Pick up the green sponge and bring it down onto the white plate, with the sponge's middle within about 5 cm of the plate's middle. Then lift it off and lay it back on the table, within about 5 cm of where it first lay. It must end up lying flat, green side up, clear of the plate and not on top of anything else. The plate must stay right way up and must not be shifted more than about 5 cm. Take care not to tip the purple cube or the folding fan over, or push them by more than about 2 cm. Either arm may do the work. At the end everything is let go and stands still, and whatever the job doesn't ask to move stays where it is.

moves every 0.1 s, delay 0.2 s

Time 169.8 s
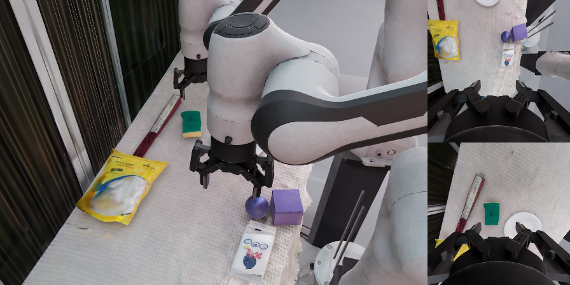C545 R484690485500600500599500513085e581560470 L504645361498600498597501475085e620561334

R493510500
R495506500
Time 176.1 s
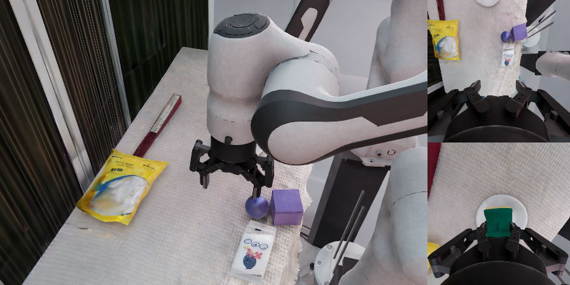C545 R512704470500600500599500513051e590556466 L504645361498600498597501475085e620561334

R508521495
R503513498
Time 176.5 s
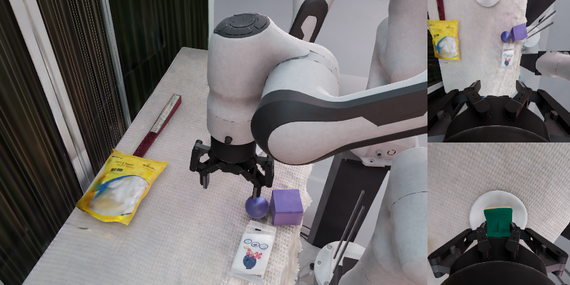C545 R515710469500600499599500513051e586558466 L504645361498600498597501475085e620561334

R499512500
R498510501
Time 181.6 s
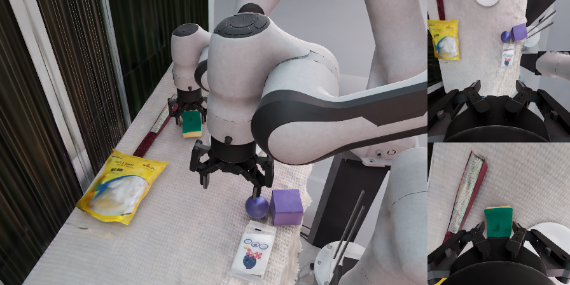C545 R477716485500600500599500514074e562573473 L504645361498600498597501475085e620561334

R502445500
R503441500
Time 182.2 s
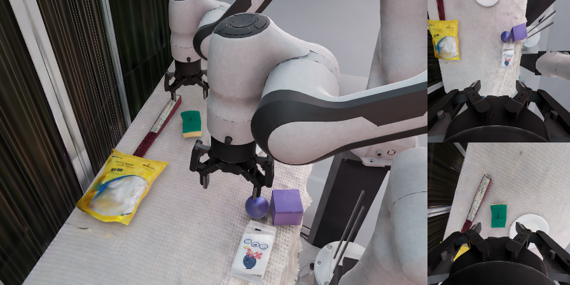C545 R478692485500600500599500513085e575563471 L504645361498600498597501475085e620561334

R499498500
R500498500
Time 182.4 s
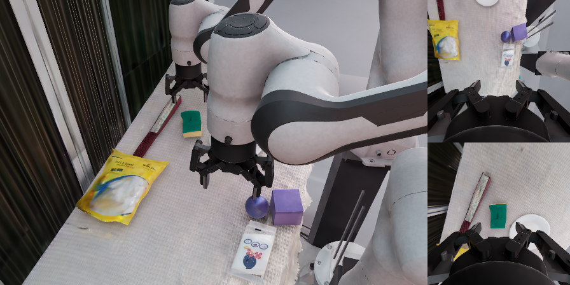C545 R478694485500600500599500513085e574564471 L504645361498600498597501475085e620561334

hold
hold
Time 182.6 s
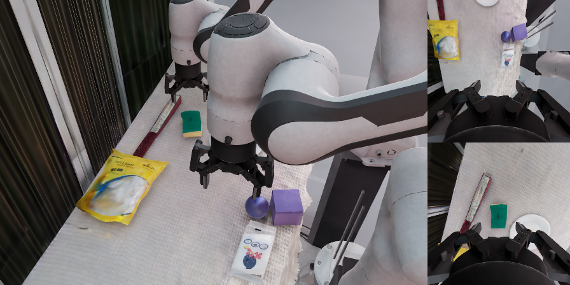C545 R478694485500600500599500513085e574564471 L504645361498600498597501475085e620561334

hold
hold
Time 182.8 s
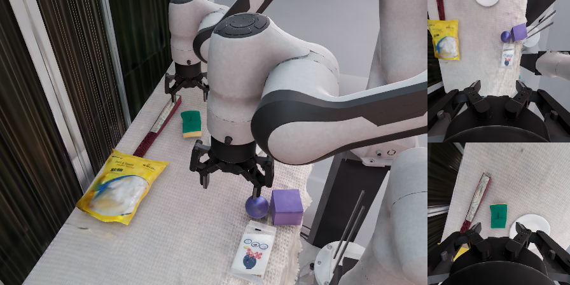C545 R478694485500600500599500514085e574564471 L504645361498600498597501475085e620561334

hold
hold
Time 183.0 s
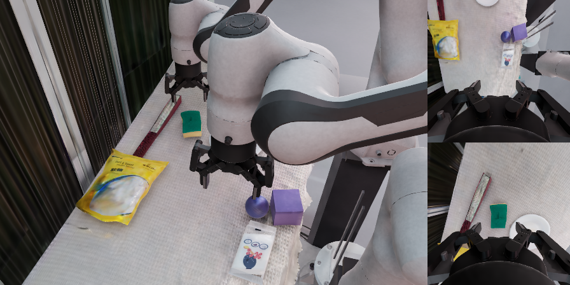C545 R478694485500600500599500514085e574564471 L504645361498600498597501475085e620561334

hold
hold
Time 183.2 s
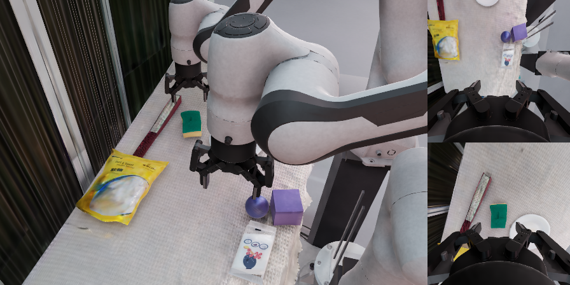C545 R478694485500600500599500514085e574564471 L504645361498600498597501475085e620561334

hold
hold
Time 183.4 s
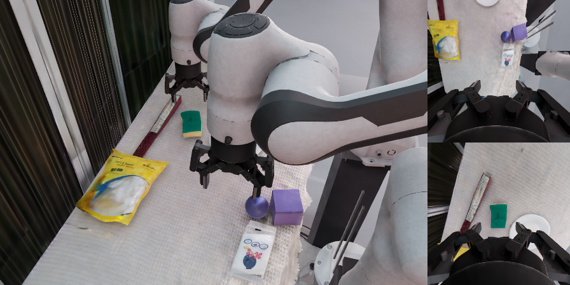C545 R478694485500600500599500514085e574564471 L504645361498600498597501475085e620561334

hold
hold
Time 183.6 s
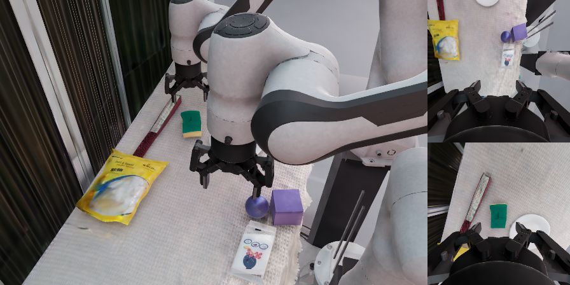C545 R478694485500600500599500514085e574564471 L504645361498600498597501475085e620561334

hold
hold
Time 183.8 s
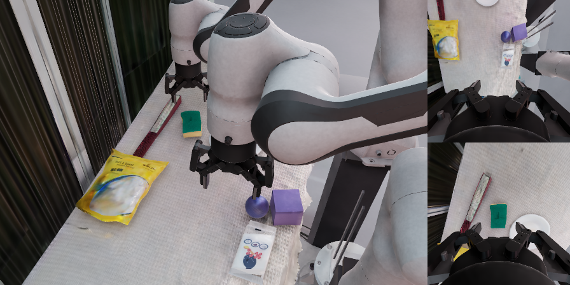C545 R478694485500600500599500514085e574564471 L504645361498600498597501475085e620561334

done
